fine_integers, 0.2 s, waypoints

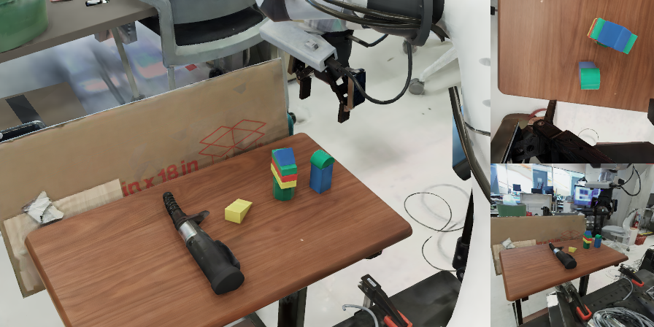R 605 -181 181, 0 1 -100, 98 20 0, 84. Camera -187 406 839, 69 -38 -62, -48 -88 0
60464,-18133,18099,-19817,-24327,-83,8400

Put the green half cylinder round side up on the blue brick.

done
